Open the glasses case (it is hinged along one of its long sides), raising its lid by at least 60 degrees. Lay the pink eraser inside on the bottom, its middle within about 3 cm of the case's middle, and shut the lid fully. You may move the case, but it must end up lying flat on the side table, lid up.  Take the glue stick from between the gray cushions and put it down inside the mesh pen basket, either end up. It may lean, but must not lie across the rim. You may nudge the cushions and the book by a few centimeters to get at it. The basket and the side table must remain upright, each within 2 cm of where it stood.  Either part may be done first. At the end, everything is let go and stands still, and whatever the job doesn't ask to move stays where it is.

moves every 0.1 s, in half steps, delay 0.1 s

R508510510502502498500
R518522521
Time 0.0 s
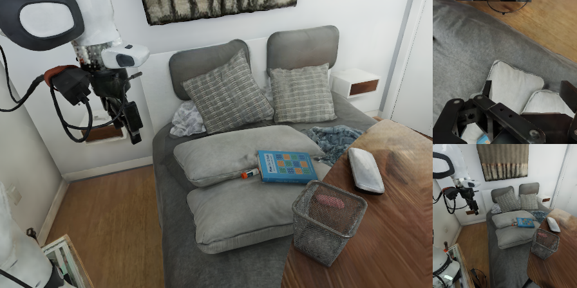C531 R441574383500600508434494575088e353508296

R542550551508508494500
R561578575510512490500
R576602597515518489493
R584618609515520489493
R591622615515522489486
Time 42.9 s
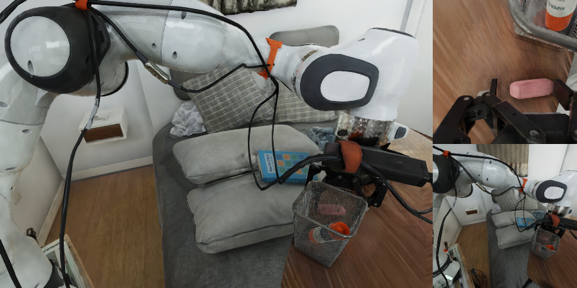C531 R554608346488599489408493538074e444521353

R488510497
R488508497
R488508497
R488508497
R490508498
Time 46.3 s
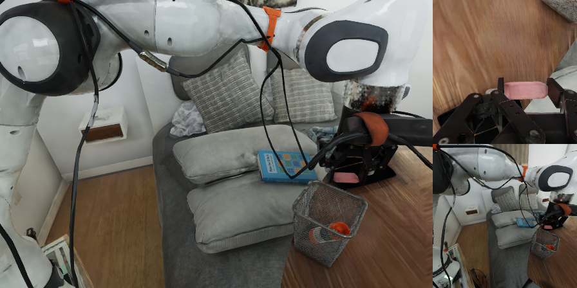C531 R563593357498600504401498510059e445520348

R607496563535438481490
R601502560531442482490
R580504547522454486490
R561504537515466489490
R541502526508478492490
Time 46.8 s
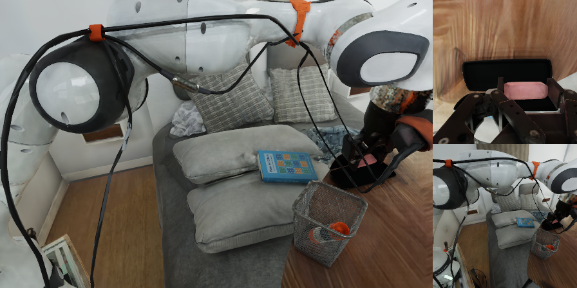C531 R577592367504597525403509478059e455530342

R526500520505484495490
R517498516503488497490
R511496513503490497490
R510498509502492498490
R508500508502494498490
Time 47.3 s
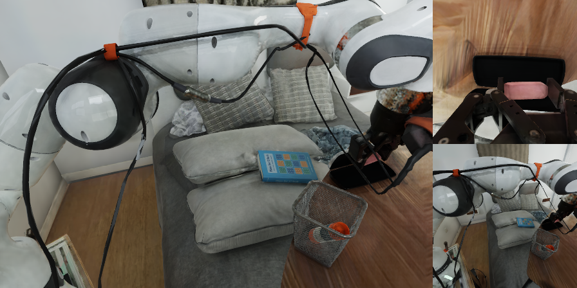C531 R580592369504596528404512473059e458535341

R509502504
R508502502
R504500501
hold
R500496500
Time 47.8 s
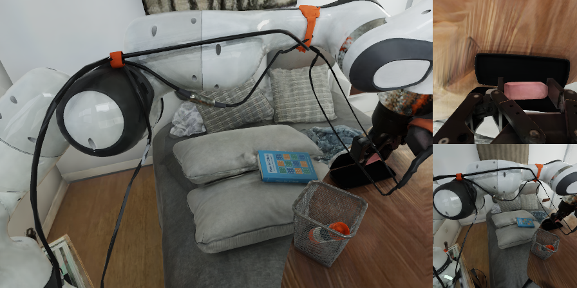C531 R581592370504596529405513471059e460537341

R498496500
hold
hold
hold
hold
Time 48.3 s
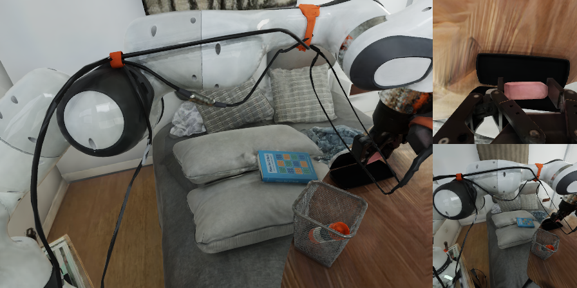C531 R582592370504596529405513471059e460537341

hold
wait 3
R497520503506500501490
R498538508510500502490
R499554512512500503490
R505564513510500500490
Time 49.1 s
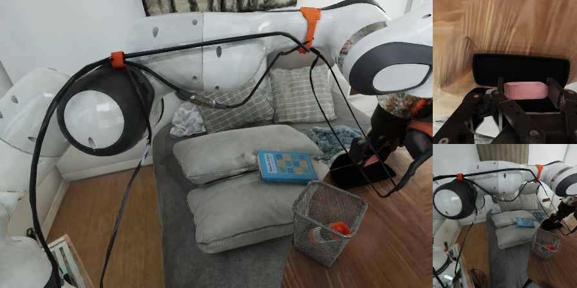C531 R581595370503595530405512471059e460538341

R509558516509498498490
R509550516505498497490
R509532514
R509520512
R510508510503498495490
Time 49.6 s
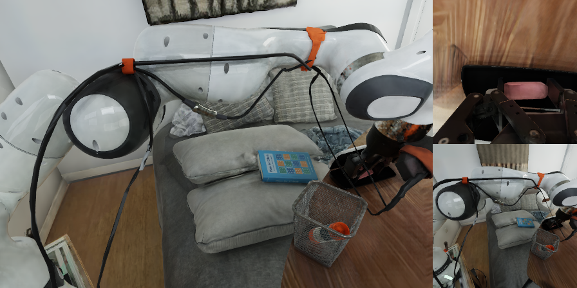C531 R580605371500594533405510472059e460539342

R510502509503500495490
R511500507503500495514
R509500506503500495512
R509500506503498495512
R509500506503498495506
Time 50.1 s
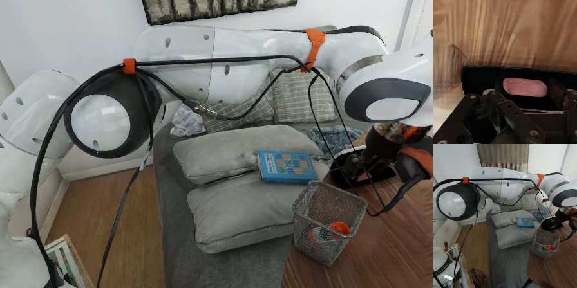C531 R581605372501594533405511472068e460539342

R505498505
R502498502
hold
R498494498
R498494498
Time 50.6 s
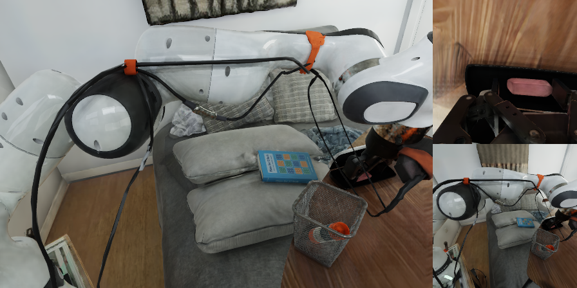C531 R582606373503594534405513471071e460539342

R498496500
hold
R497488497
R497476493
R497452487
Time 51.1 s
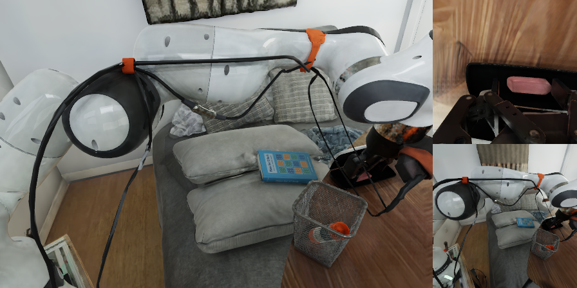C531 R582605373503594535405514471071e460538342

R496430481
R494432482
R496442483
R498468489
R499488494495502505500
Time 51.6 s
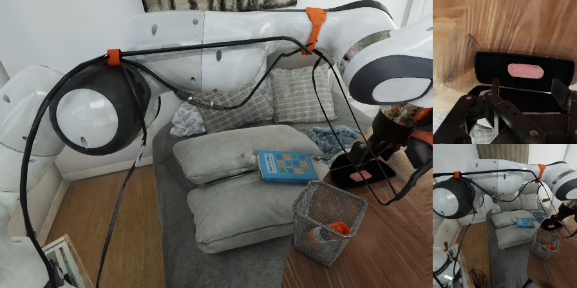C531 R581594370504593537406516471071e459535340

R498502498495502505500
R500506498495502505500
R500506498495504505500
R500506498495504505500
R505504497495502503500
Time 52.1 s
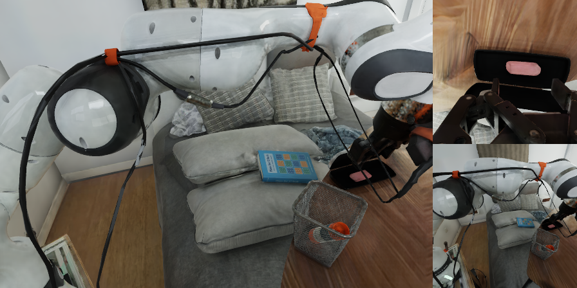C531 R580593370503593537405514471071e459536339

R509500498
R511494498
R508492500
R504492499
R502496500
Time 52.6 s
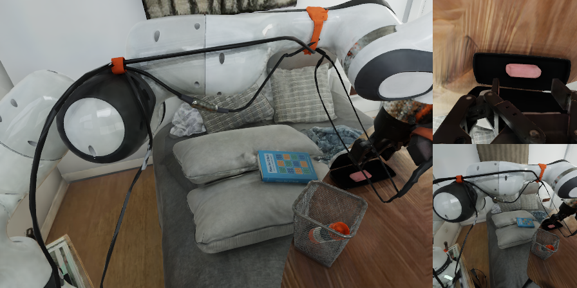C531 R581594370502594535405513471071e461538339

hold
hold
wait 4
R498480502498500498492
R497462503499498496492
R496424516498494489468
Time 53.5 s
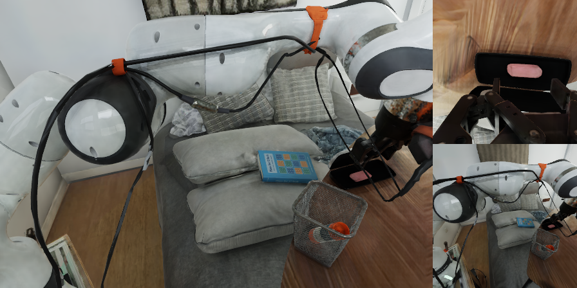C531 R582593370503594534405513471065e460538339

R492392527496492483475
R484400550494490480460
R478422569495488478460
R471478592496490481469
R464530605498490483479
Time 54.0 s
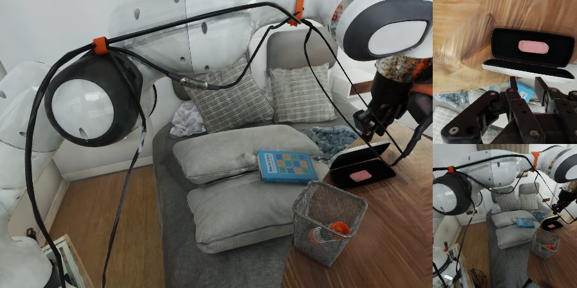C531 R582577377511594533408522467025e457533342

R463564580499492487489
R466576550498494491500
R478560491499496494500
R492536445
R500518418
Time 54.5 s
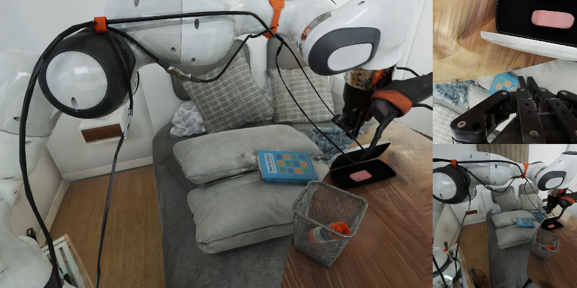C531 R579588390516594531411527464008e451527349

R506510411
R506520428505496497500
R504536448505496497500
R498544473507496497500
R497544493505496497500
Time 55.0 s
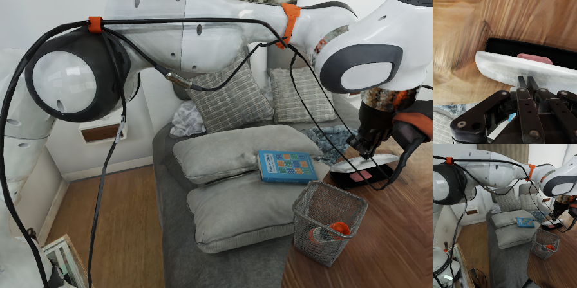C531 R582592375516594529411526464008e451526345

R499532506505496495500
R500518510505496495500
R497488512505496495540
R498462510505496495540
R492422500505496495540
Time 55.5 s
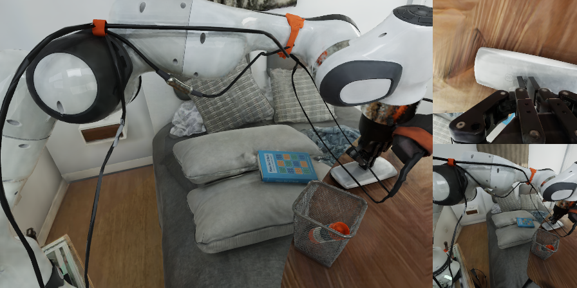C531 R581597373515594529411526464016e451526345

R486388491505496495540
R481392483505498497540
R480408481504498499531e480468471
R482446488504498501521e487478476
R486476497503498503512
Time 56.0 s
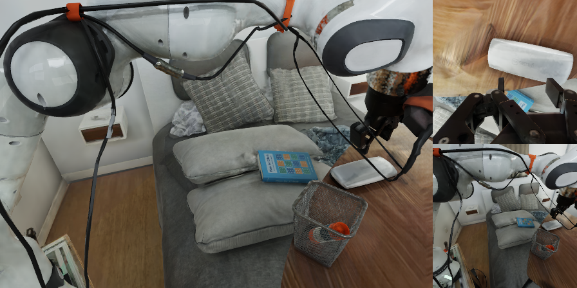C531 R581581371518593531412529463063e449523343

R489494504
R492500506
R492500508
R494498507
R495498505
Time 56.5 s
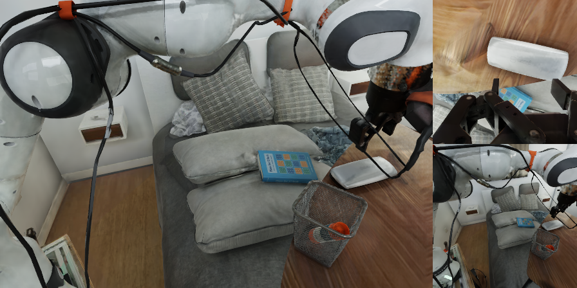C531 R580579370517593532412529463070e449522341

R496496501
R496496499
R496494499
R496496499
hold
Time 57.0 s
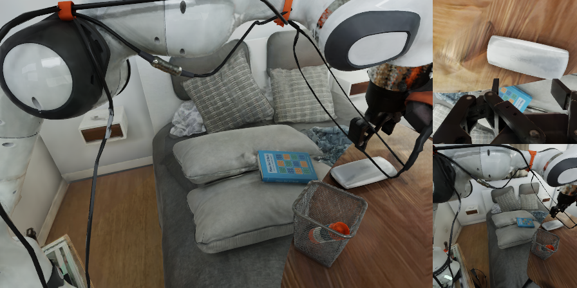C531 R580579371517593532412529463070e449522341

hold
hold
hold
hold
hold
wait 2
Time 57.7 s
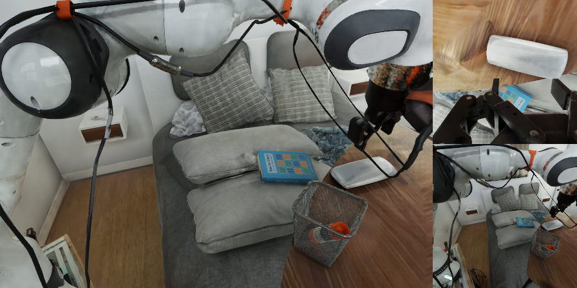C531 R579579371516593532412528463070e449521341

hold
hold
hold
hold
hold
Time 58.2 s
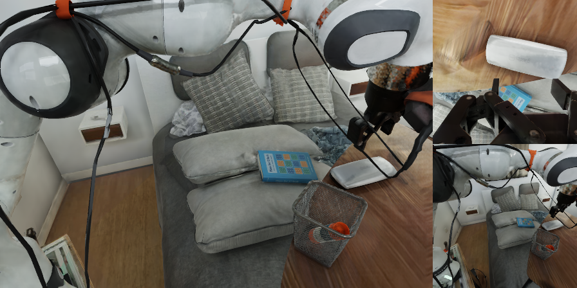C531 R579579371516593532412528463070e448521341

hold
hold
hold
hold
hold
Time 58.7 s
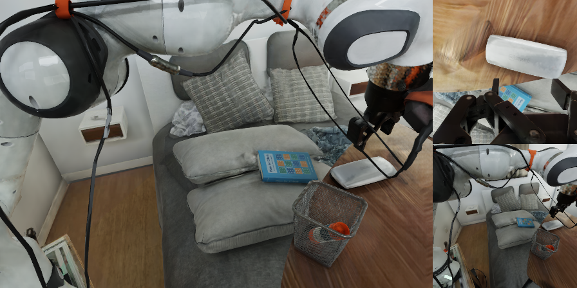C531 R579579371516593532412528463070e448521341

hold
hold
hold
hold
hold
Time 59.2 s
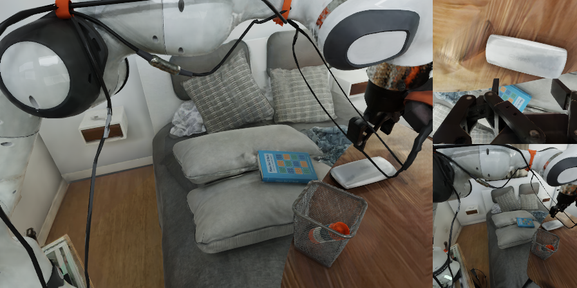C531 R579579371516593533412528463070e448521341

done
